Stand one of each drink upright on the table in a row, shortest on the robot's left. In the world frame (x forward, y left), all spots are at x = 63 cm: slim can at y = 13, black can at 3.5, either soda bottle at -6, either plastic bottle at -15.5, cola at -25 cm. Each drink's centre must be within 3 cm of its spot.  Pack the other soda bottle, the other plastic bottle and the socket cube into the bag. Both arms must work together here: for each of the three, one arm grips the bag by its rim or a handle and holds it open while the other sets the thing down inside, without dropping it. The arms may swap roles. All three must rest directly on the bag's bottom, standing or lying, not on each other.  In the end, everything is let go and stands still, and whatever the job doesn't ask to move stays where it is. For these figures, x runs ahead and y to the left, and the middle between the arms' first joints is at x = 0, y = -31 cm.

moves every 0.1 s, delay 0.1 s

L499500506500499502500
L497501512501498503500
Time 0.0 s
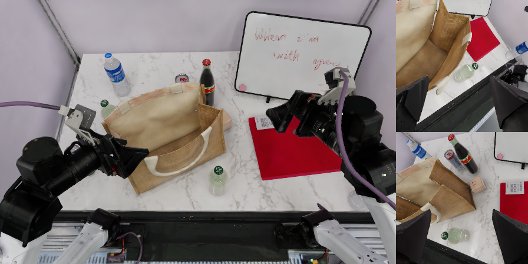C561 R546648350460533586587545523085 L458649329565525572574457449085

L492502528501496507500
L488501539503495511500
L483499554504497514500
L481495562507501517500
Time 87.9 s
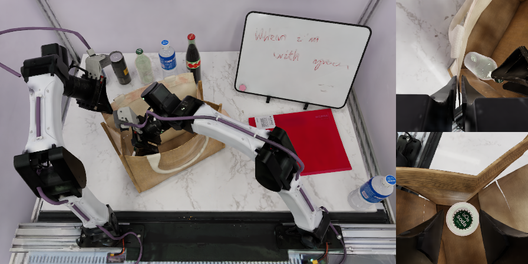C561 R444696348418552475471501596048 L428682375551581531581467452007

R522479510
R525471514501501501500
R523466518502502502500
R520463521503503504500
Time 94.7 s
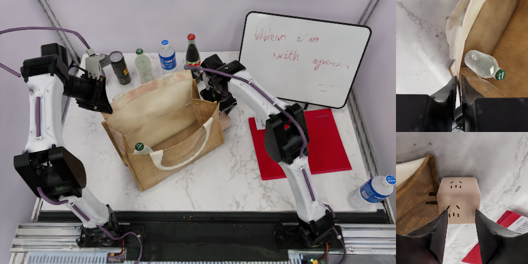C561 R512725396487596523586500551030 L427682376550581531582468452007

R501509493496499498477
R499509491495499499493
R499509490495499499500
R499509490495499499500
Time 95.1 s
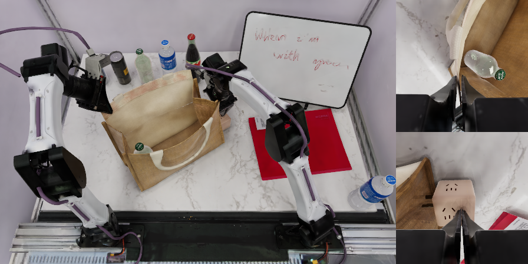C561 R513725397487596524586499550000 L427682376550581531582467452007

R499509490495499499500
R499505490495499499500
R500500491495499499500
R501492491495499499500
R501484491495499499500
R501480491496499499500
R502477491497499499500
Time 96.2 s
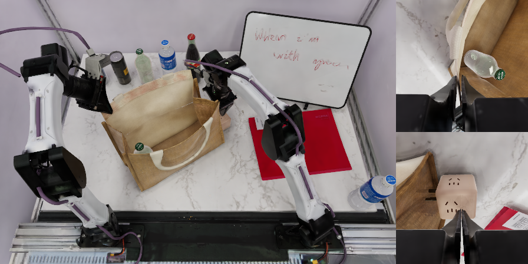C561 R513723396488597519586501551000 L427682376550581531582467452007

R501487496
R500486497
R500487498
R499487499
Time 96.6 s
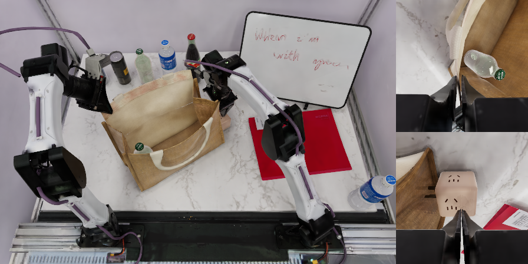C561 R513722395488598518586501551000 L427682376550581531582467452007

R499491499
R500492500
R500493501
R500493501
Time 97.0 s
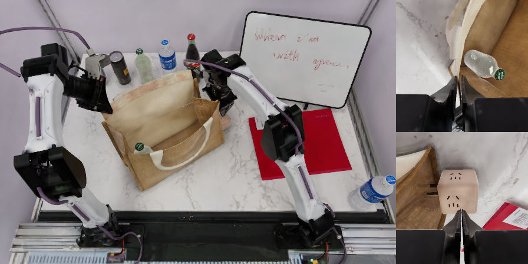C561 R513721394489598517586501551000 L427682376550581531581467452007

R500493502
R500493502
R500493501
R500493501
R500494501
R500497501
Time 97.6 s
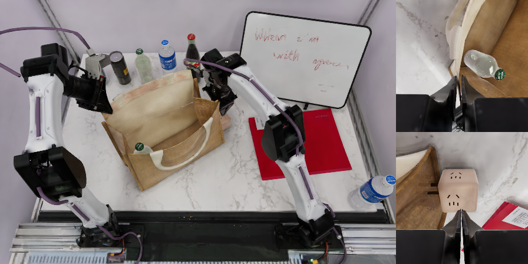C561 R513720395488598519586501551000 L427682375550581531581467452007

hold
R500503500
R500503500
R500503500
R500503500
R500503500
R500503500
R500503500
R500503500
R503503495500500500524
R505503489500500500524
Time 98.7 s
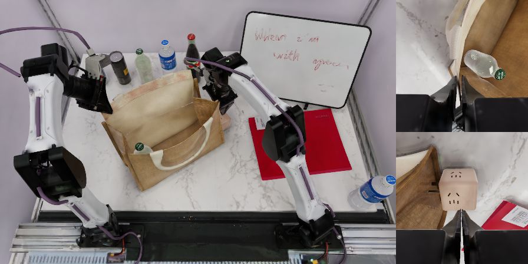C561 R513719395487597519586501551001 L427682375550581531581467452007

R505502489500500500540
R501496496501500501540
R497493503503500502540
R497497503502500501527
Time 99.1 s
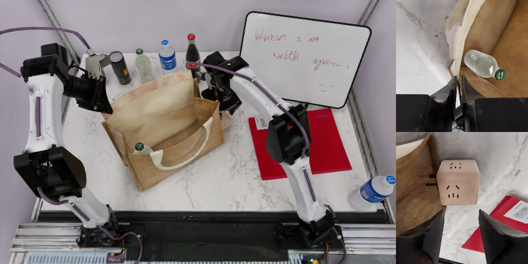C561 R515720391489598517586501551055 L427682375550581531581467452007

R498497502502500501511
R498497502501500501505
R498498501
R499498500
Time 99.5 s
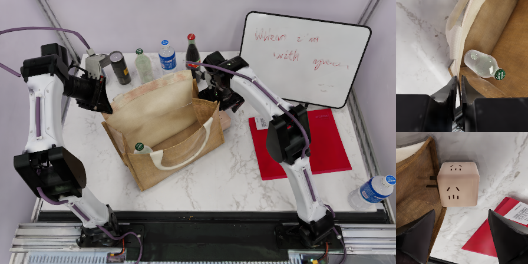C561 R514720392488598518586501551074 L427682375550581531581467452007

R499498500
R499503500
R499508500
R500515500
R501523499
R501526499
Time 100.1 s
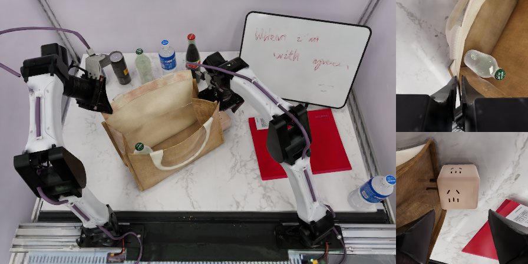C561 R514722392487597519586501551074 L427682375550581531581467452007

R500526500
R500521500
R500517500
R501512500500500500494
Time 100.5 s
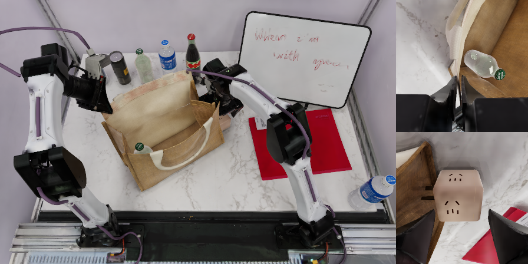C561 R514728392488597519586501551074 L427682375550581531581467452007

R501508499500500500494
R502506498500500499495
R502505497
R502504497
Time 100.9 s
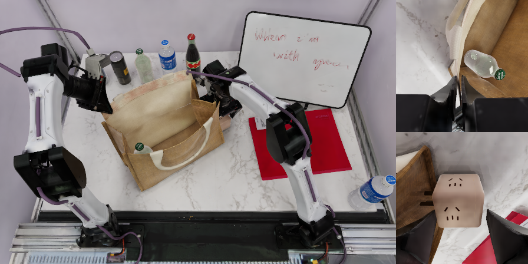C561 R514730393487597520586501551069 L427682375550581531581467452007

R502504497
R502503497499500499460
R502503497499500499460
R502502498499500499460
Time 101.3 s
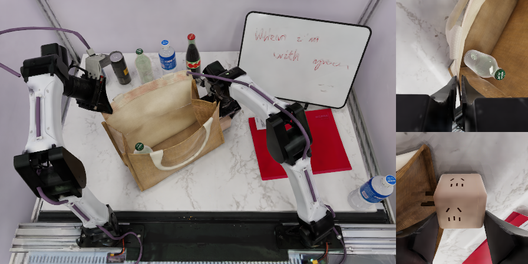C561 R514730392487597520586501551059 L427682375550581531581467452007

R502501499499500499460
R502501499499500499460
R502497499
R503493499
R504485499
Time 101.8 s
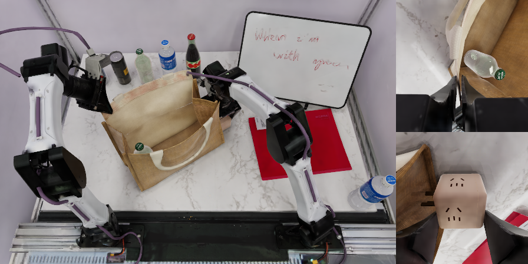C561 R514730392487597520586501551059 L427682375550581531581467452007

R505477499
R504474501
R502474504
R502481504
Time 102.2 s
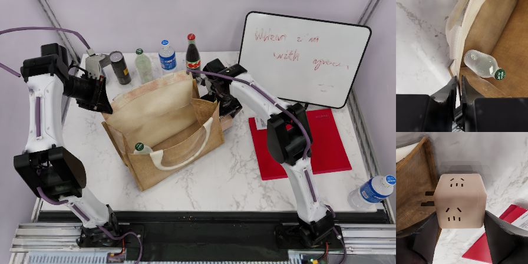C561 R515727391488598518586501551059 L427682375551581531581467452007

R502487503
R502491503
R501492504
R501492505
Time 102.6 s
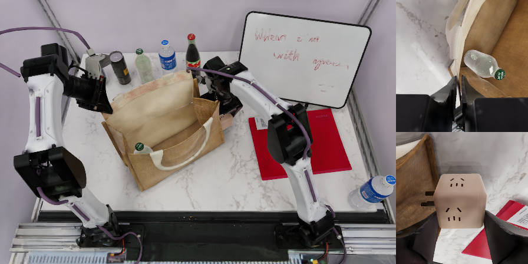C561 R515725391489598517586501551059 L427682375551581531581467452007

R500491505
R500492505
R499494504
R500498503
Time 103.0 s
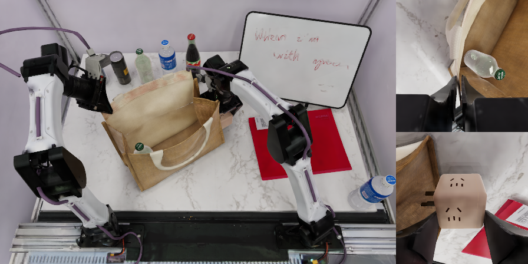C561 R514723391488598519586501551059 L427682375551581531581467452007

hold
hold
hold
hold
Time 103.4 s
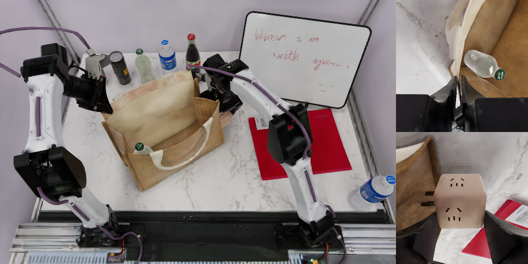C561 R514723392488597519586501551059 L427682375551581531581467452007

hold
R502496502501499501490
R503491503
R506478506504498503490
R509465509506497505490
R511450511510496507490
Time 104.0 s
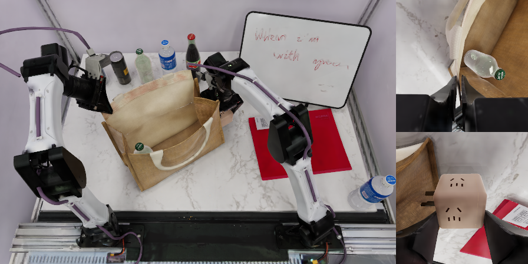C561 R515721393487597520585500552059 L427682375551581531581467452007

R512437512512495508490
R510425510515493511490
R507420508516491512490
R504426502515491512490
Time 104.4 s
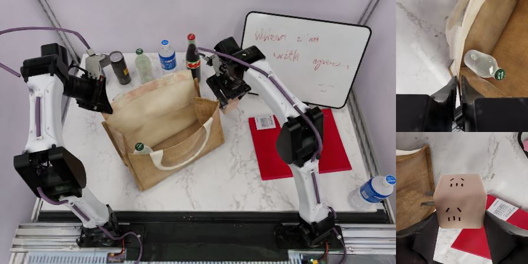C561 R520704397480593531583499555059 L427682375551581531581467452007

R500432499514491511490
R493436494514490511490
R487435491515489512490
R476430485517487515490
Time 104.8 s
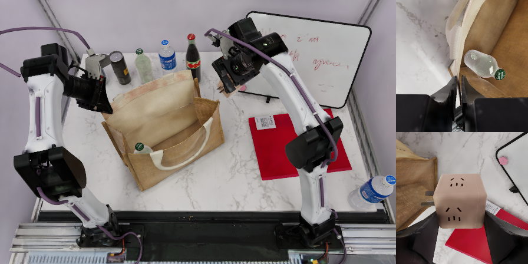C561 R521682398469584543579498561059 L427682375551581531581467452007

R466423480520485517490
R453426476520483518490
R440431473520481518490
R430449474517479516490
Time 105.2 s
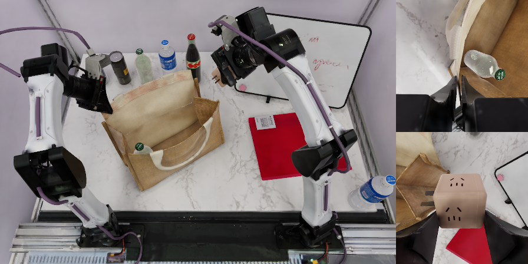C561 R515663392454572552572497569059 L427682376551581531581467452007

R427467477514479513490
R427489479509479509490
R428502480506479506490
R429524482502479501490
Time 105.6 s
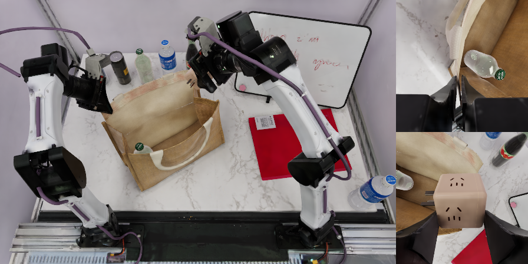C561 R496654381438563548558495582059 L427682376550581531581467452007

R428544483499479496490
R435564486496480491490
R442573487494481488490
R456570491494484488490
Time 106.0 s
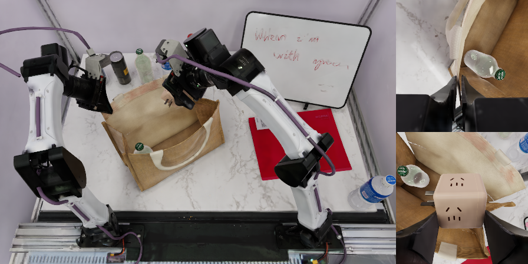C561 R479665374435568533540494591059 L427682376550581531581467452007

R468566492494486488490
R480564493494487487490
R487563494493487487490
R497570495492486483490
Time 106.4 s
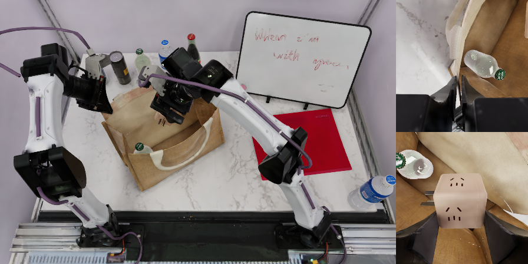C561 R473683372442579522529495596059 L427682376550581531581467452007

R504579496491486480490
R514581498491486477490
R522578500491486475490
R525570502493488477490
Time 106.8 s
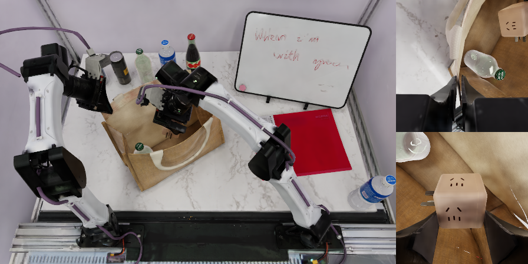C561 R475702371456589509516498599059 L427682376550581531581467452007

R525564504495490478490
R521553502496493484490
R516547498497495489490
R512542492496497492490
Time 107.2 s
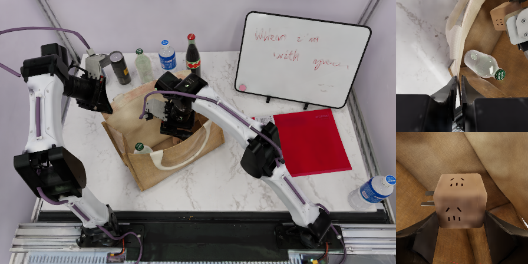C561 R481716372472596502507499600059 L427682376550581531581467452007

R508530490498498496490
R502509492
R498496493504500504490
R498492492504500505490
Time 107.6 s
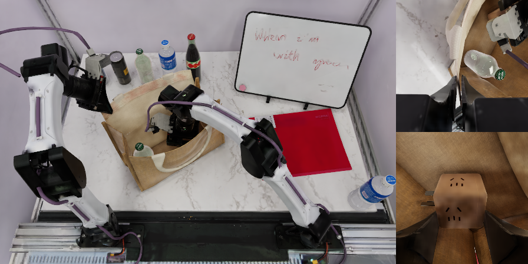C561 R485728368481598497505505600059 L427682376550581531581467452007

R499496491503500504490
R500503489
R499507488
R499509489
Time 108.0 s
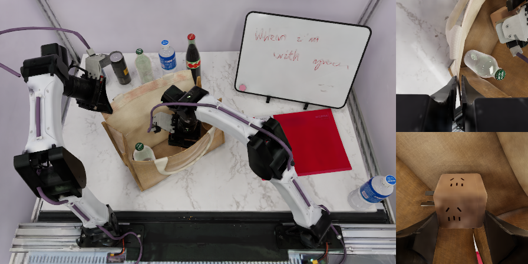C561 R486726368477597500505501600059 L427682376550581531581467452007

R499509489
R499506490
R499504491
R498502492
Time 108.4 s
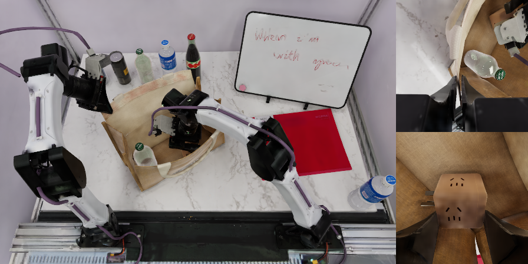C561 R486728367477597500505501600059 L427682376550581531581467452007

R499502491
R499502491
R500502491
R500501491
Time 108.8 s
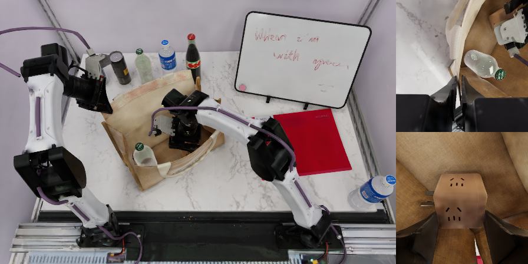C561 R486729366476597501504500600059 L427682376550581531581467452007

R500501494
R500500497
hold
hold
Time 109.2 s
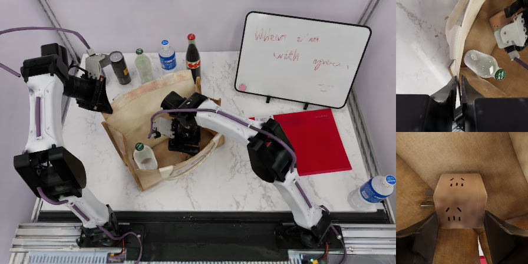C561 R486729365476597500505501600059 L427682376551581531581467452007

hold
R502500497
R502500495
R503500492
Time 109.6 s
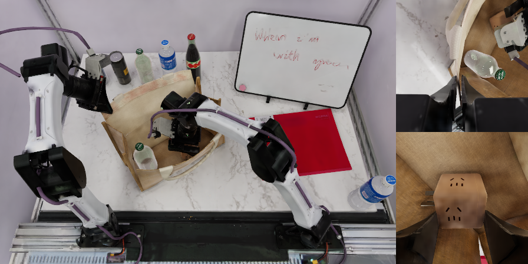C561 R486729365476597501505501600059 L427682376551581531581467452007

R504500489
R505500486
R505500484
R505501484498500498490
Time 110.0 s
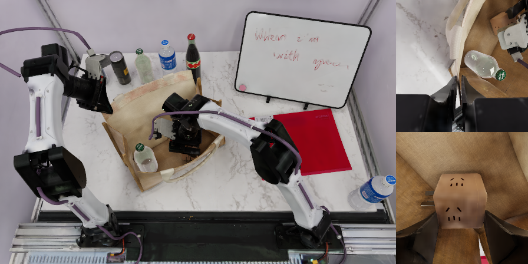C561 R486728363475597502505499600059 L428683375551580531581467452007

R505502485497500497490
R505503488497500497490 L499499501
R505504490497500497490 L499499502
R504503493497500497490 L499499502
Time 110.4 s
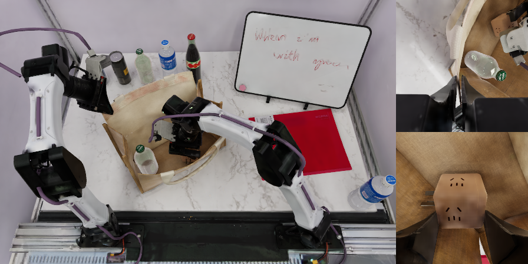C561 R486727361474597503506499600059 L428683375551581530581467452007

R502503496497500497490 L498499502
R500503499497499497490 L498499502
R498502503497499497490 L498499502
R497505505497499497490 L499499502
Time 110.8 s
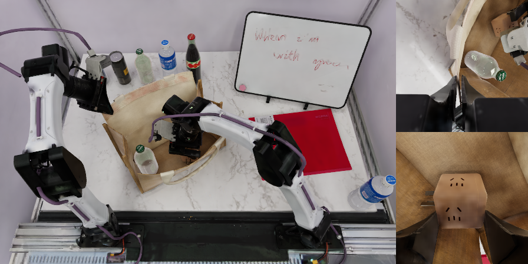C561 R486726361474597503506499600059 L428683375551581530581466452007

R496511507497499497490 L499499502
R499519504496499496490 L499499502
R501521502496499496490 L499498502
R501518501496499496490 L499499502
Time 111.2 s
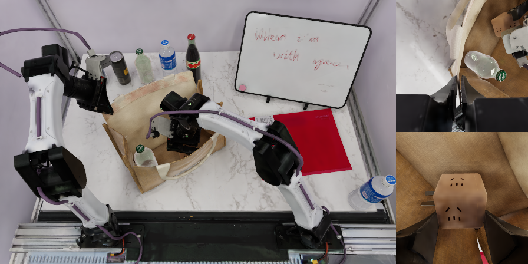C561 R485724362474597503506498600059 L428683375551581530581466452007

R500515502497499497490 L499499502
R500515502497499497490 L499499502
R500515503497499497490 L499499502
R500514502497499498490 L499499502
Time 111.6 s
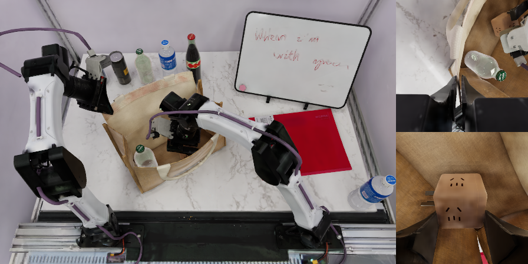C561 R485725362475597502506499600059 L428683375551581530581466452007

R501510500 L499499502
R501503500 L499499501
hold
hold
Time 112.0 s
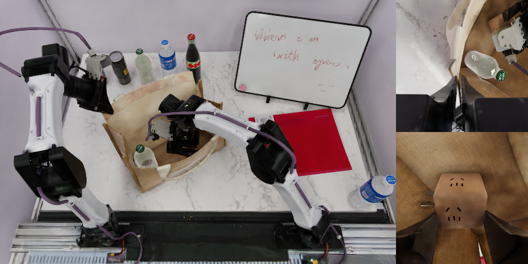C561 R485729362477597500505502600059 L428682375551581530581467451007

hold
R501498501
R501498501
hold
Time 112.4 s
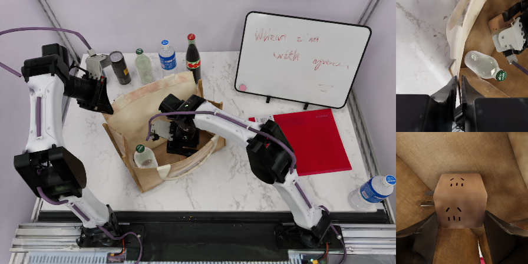C561 R484729362477597499505502600059 L428682375551581530581467451007

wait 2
R500499500501500500516
R500499500501500500516
R500499500501500500515
hold
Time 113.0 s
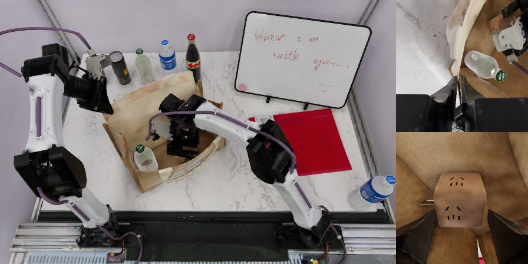C561 R485729362477597499505502600073 L428682375551581530581467452007

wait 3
R500493501
R500487502
R500477503
R500469504
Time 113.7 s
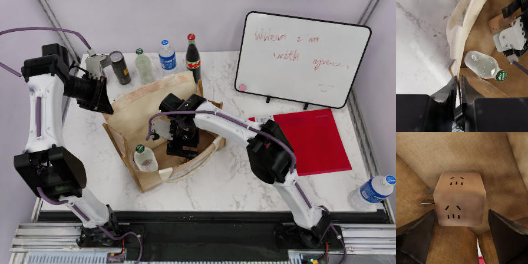C561 R484728363476597499505502600074 L428682375551581530581467452007

R501467504
R503470503
R505475501498501497500
R505481501496502496500
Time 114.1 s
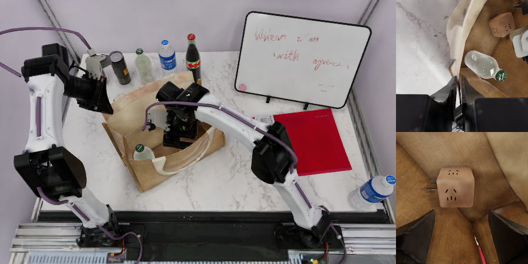C561 R482714365472596503505498600074 L428683375551581530581467452007

R501490499495506499500
R497494498494510502500
R492494496494516505493
R484487497495519510493
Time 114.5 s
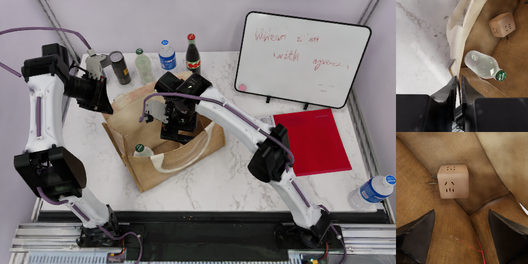C561 R482706365470595504508498600073 L428683375551581530581467452007

R478475499497524515488
R473466500498527519493
R474453500501528521489
R477443500503529522493
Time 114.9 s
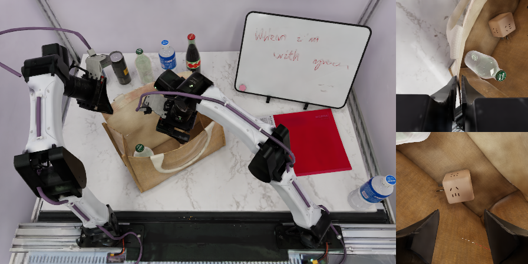C561 R479703365465593508528502596061 L428683375551581530581467452007

R485440499504527521495
R492443498504525518500
R503446496504523515500
R511448496504523513500
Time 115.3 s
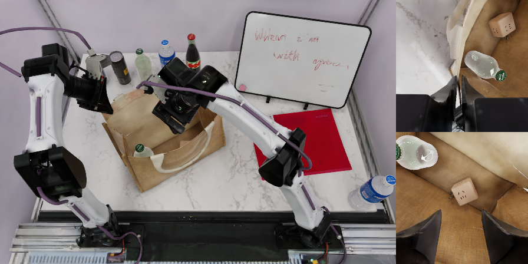C561 R477686365453585521549505587055 L428683375551581530581467452007

R527449494504524511500
R539447493505525510500
R550454493504524508500
R554460495504524507500
